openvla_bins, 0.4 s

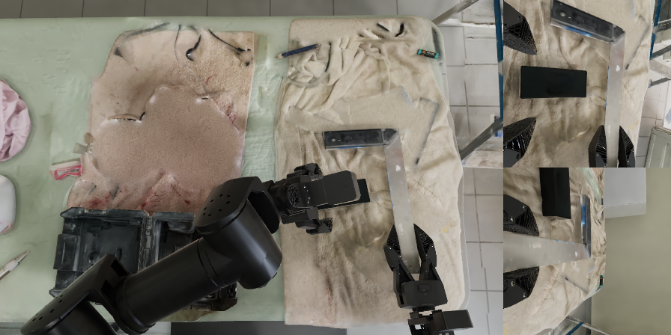R 337 136 792, -4 -89 45, 100 -5 -1, 41. L 159 65 765, 57 4 82, 18 97 -17, 82. Camera 853, -2 -17 -98

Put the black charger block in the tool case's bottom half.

128 128 128 128 128 128 0 143 126 153 128 128 130 210
